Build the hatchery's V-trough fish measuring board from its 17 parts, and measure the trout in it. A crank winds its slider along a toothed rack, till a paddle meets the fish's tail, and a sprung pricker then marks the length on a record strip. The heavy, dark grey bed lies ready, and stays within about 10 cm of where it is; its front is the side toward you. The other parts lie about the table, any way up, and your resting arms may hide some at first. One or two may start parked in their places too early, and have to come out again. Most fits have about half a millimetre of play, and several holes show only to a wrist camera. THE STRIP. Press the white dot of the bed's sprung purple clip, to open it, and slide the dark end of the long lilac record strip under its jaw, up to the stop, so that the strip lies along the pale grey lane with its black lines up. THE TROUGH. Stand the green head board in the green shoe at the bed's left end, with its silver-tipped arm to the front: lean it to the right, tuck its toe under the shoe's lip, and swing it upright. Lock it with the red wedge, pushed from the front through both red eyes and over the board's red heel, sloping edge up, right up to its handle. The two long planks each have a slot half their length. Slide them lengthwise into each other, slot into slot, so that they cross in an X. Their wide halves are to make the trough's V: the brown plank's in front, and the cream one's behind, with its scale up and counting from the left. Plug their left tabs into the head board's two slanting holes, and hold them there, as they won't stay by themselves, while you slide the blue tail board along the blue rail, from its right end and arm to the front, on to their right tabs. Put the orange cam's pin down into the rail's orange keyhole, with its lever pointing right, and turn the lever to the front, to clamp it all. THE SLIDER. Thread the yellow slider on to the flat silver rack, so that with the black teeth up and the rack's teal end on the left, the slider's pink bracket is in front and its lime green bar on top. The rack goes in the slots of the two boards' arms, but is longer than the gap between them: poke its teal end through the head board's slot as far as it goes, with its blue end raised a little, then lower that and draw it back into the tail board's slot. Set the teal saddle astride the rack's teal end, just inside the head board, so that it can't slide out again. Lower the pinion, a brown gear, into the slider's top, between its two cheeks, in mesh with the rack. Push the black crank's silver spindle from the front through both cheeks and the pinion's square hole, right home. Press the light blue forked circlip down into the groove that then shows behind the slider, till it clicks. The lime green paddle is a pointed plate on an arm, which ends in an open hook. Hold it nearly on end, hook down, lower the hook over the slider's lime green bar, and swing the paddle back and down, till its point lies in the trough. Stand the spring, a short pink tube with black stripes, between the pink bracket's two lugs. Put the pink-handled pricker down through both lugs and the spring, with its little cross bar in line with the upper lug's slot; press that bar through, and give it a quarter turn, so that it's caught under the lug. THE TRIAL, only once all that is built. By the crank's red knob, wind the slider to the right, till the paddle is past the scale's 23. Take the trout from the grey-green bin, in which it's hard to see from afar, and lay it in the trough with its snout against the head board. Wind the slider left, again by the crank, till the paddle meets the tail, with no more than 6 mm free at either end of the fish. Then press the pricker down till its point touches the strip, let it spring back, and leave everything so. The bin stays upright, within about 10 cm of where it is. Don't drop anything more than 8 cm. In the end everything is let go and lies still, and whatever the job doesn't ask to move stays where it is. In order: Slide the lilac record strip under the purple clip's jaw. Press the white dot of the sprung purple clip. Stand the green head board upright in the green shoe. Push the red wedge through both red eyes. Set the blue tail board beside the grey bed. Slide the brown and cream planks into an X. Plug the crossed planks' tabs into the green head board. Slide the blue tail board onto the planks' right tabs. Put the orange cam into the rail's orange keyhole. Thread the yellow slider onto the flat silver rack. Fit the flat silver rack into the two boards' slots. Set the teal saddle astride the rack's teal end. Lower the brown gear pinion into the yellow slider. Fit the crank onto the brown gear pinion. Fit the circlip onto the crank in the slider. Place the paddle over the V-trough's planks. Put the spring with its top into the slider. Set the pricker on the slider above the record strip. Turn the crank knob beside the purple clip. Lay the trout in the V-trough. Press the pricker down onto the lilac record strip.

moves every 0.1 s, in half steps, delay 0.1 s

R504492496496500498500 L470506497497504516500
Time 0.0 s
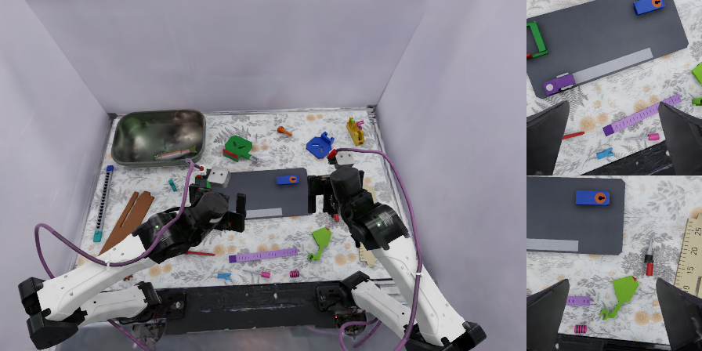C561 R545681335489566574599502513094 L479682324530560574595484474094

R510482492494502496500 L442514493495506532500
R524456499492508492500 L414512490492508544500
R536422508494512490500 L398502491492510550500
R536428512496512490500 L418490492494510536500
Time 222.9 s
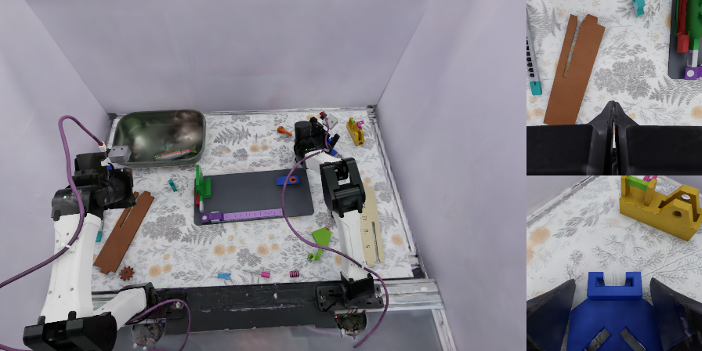C561 R568733426570526566569500427081 L410687334496581558600499507000

R500506496
R502506496
R502506496
R502506494
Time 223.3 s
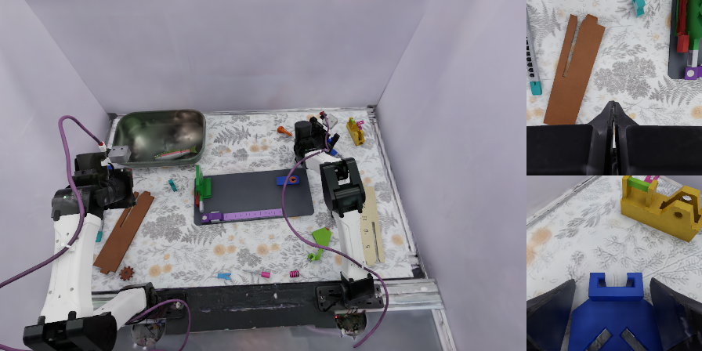C561 R568733426570525567569500428081 L410687334496581558600499507000

R502506494
R500506496
hold
hold
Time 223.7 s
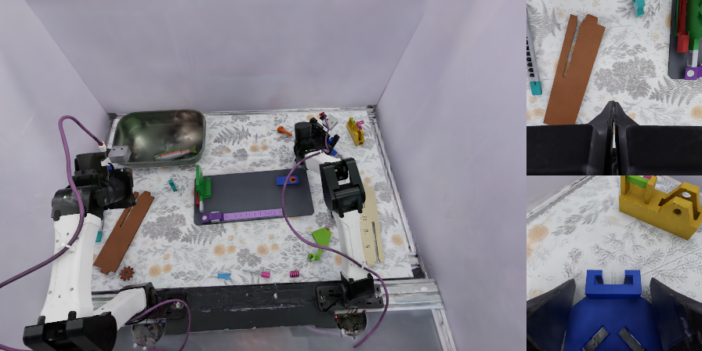C561 R568734426570526566569499428081 L410687334496581558600499507000

R500498500500500500460
R500498500500500500460
R500498500500500500460
R500498500500500500460
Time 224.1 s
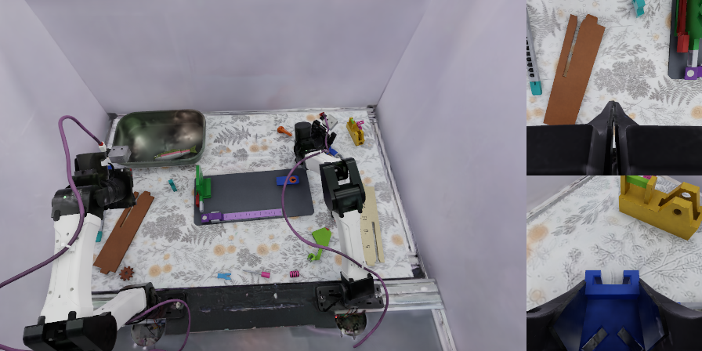C561 R568734426570526566569499428052 L410687334496581558600499507000

R500498500500500502460
R500498500500500502460
R500488498498500500490
R500476496
R500456498
R500436498500500500490
R500436500
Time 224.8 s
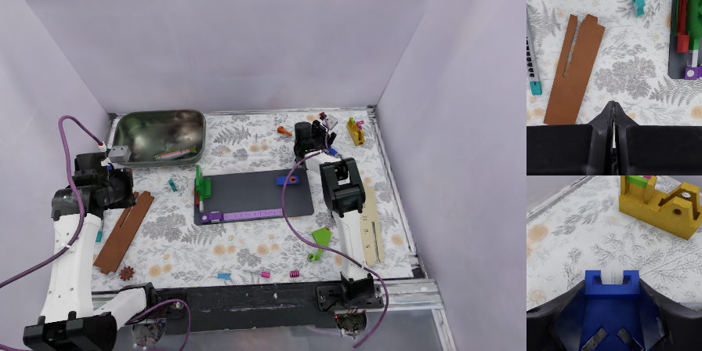C561 R568734425570526566569499428052 L410687334496581558600499507000

R500438502
R498438506506500502490
R498438508508500502490
R498440508508500502490
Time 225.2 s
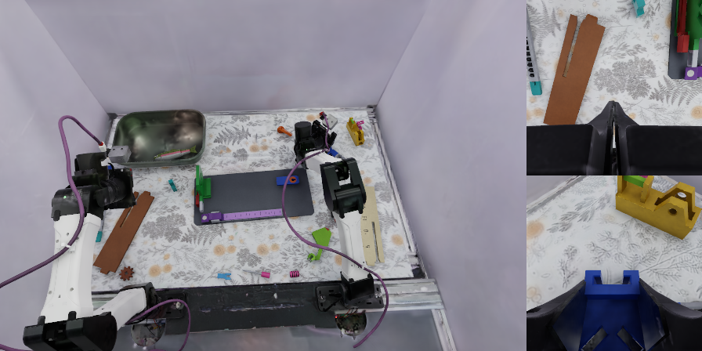C561 R568734424570528565569496428052 L410687334496581558600499507000

R498440510510500502490
R497446512512500505490
R497462512510500502490
R498484506506500502490
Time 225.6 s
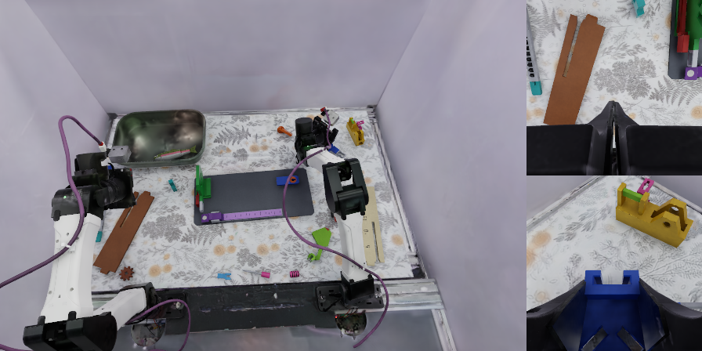C561 R568727425570527566569498428052 L410687334496581558600499507000

R500506502
R502514500
R500514500
R500514500
R500514498
R500514500
R502514498
R500514498
R502512500
R502512498
R491506478484498501490
R482498457468494503490
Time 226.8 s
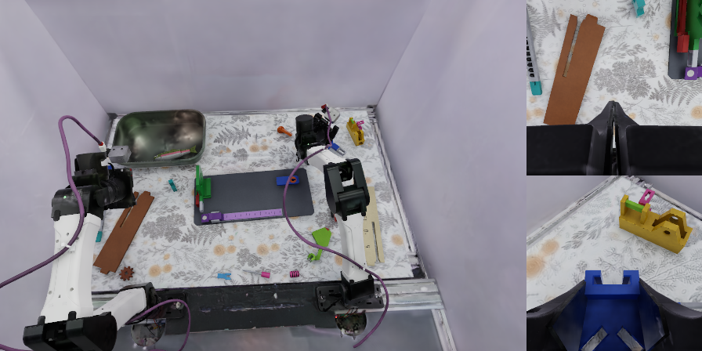C561 R568724426570526567569500428052 L410687334496581558600499507000

R475490435457492510490
R471466423455490516490
R472444421463492526490
R471436423466494533490
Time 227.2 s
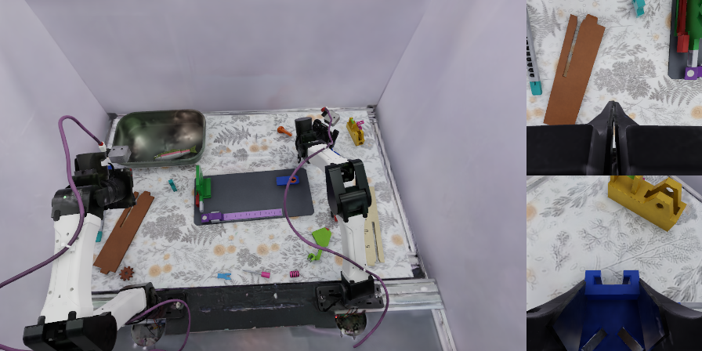C561 R567729418567541562571488431052 L410687334496581558600499507000

R473452425468498537490
R474474421466500539490
R474492417466502540490
R478494417466506542490
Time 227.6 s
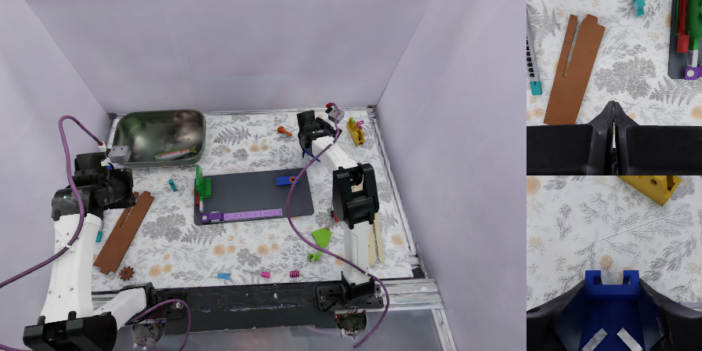C561 R562724410557559557574493434052 L410687334496581558600499507000

R481486423472510545490
R481474431476514545490
R479470433478518545490
R475468435478518545490
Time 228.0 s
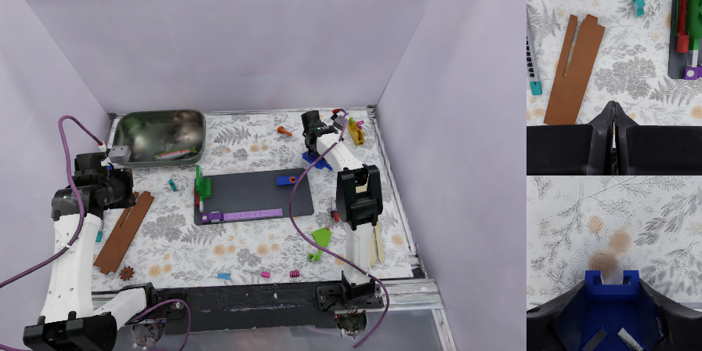C561 R560727402545577545572498431052 L410686334496581558600499507000

R473468435478520545490
R473470433478522545490
R473468435478524545490
R473464437478524543490
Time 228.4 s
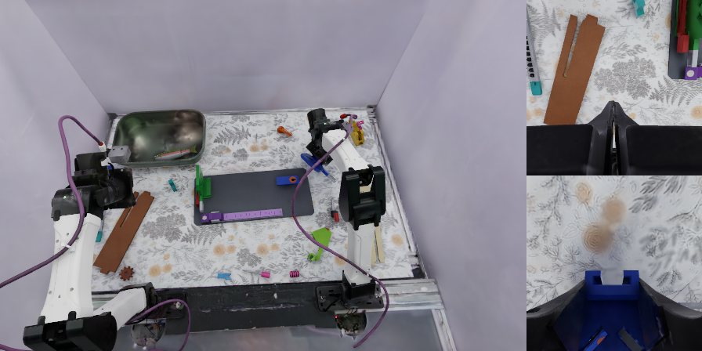C561 R557727396532589534565506424052 L410686334496581558600499507000

R471462441478526543490
R469460443478526543490
R469462443476528543490
R469464443476528543490
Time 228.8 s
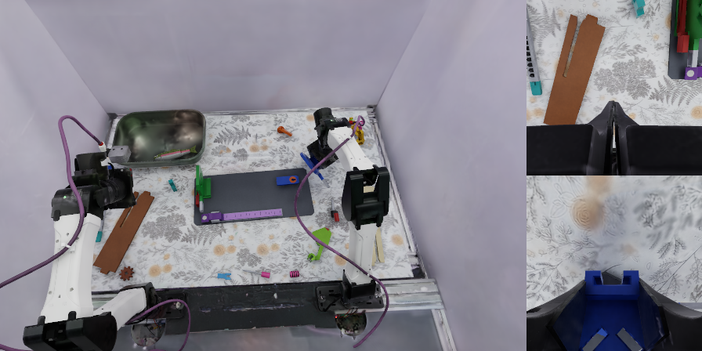C561 R554726391517596523554511416052 L410686334496581558600499507000

R468466445474528541490
R468468445474530541490
R466470448474530541490
R466474450472530541490
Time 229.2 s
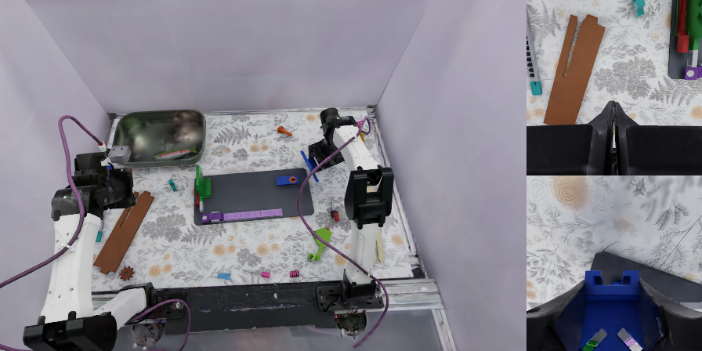C561 R551726387502599514540512409052 L410686334496581558600499507000

R466482456472530541490
R466490460472532541490
R469512467474530539490
R471532469474528537490
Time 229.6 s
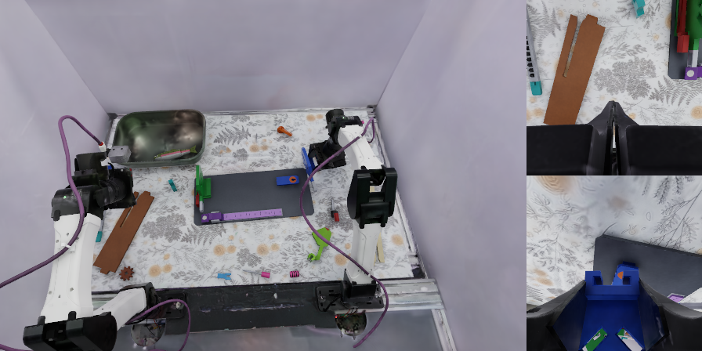C561 R549724386487599509525512404052 L410686334496581558600499507000

R477538469477520529490
R481538469479514521490
R485534469481508515490
R488536465481506511490
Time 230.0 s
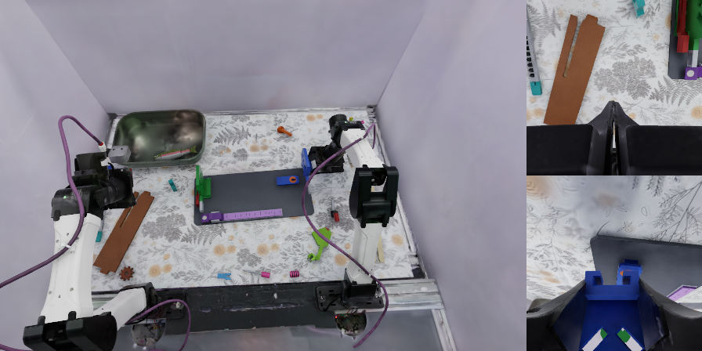C561 R547728384477597506514509401052 L410686334496581558600499507000

R490536463480504509490
R492534464482504507490
R494532464482502507490
R494530462482502507490
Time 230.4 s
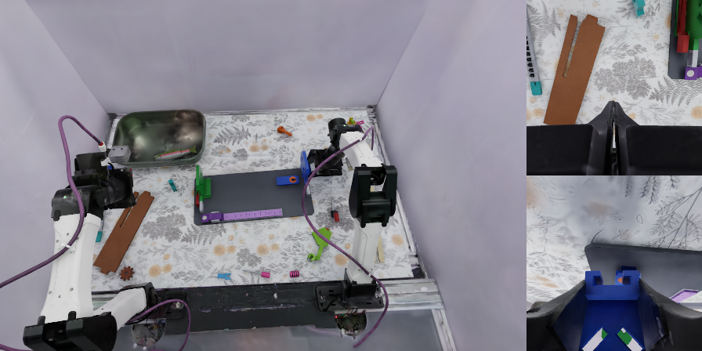C561 R547732383476597504513507401052 L410686334496581558600499507000

R494528464482502507490
R494524464482502507490
R494520466482502507490
R494516466482502507490
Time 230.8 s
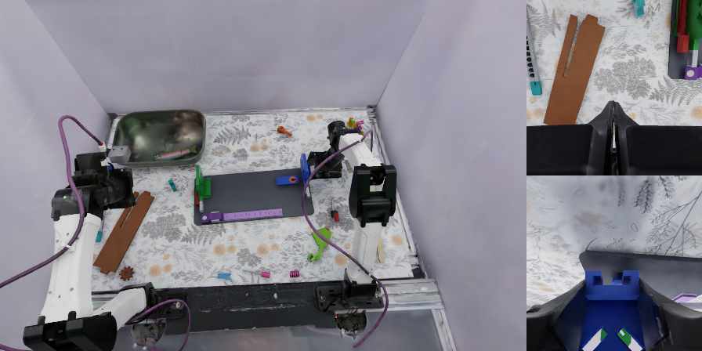C561 R547734383476597503512506401052 L410686334496581558600499507000

R493514468484502507490
R493512468484502507490
R493512468484502507490
R493510470484502505490
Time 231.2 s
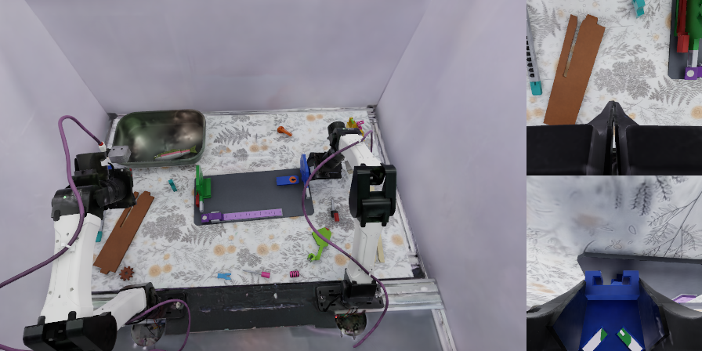C561 R547735382475597502512506401052 L410686334496581558600499507000

R495508474486500503490
R497504480490500504490
R499500486494500502490
R498498492
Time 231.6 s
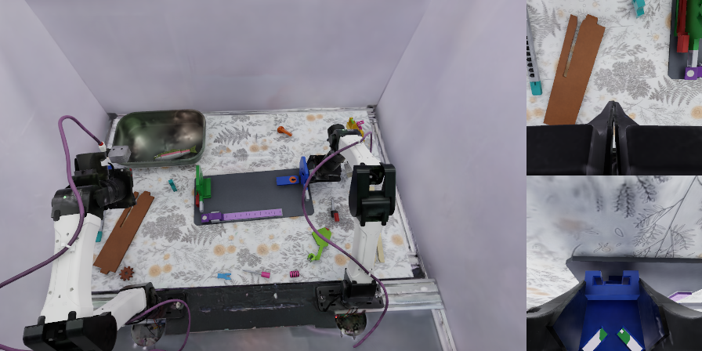C561 R546736379473596498511501401052 L410686334496581558600499507000

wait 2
R500496502
R500496502
hold
R502496502
R500496502
R500496504
R500496504
R502496504
R500496504
R498502504502498498490
R496506504
R496512504500498496490
R496518502
R498518502
R500518502
R500518502
R500518500
R500518500
R500516500
